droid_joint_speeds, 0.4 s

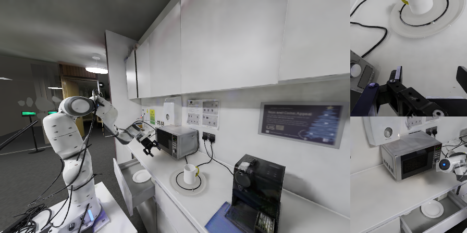R joints -10 -11 16 -146 -65 125 -32, 475 -109 129, 25 -76 -60, -94 -4 -33, 78. Camera -68 -763 562, 76 63 -14, 64 -77 -1

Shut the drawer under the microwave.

[0.15, -0.17, 0.05, -0.12, 0.29, 0.08, 0.04, 0.21]
